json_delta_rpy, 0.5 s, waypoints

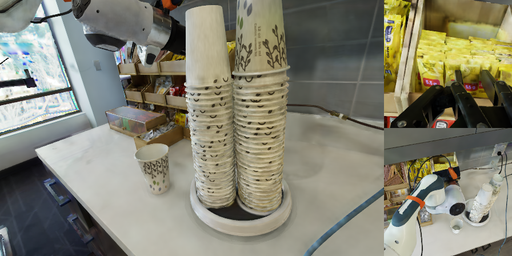R 693 -138 327, 92 -12 -36, -7 -99 14, 31. Camera 201 -502 341, 67 64 -38, 65 -75 -11

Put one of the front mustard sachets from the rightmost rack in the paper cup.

{"arm": {"position": {"x": 3.4, "y": 0.7, "z": 0.3}, "rotation": {"roll": -1.0, "pitch": 0.1, "yaw": 0.9}, "grip": 0.19}}
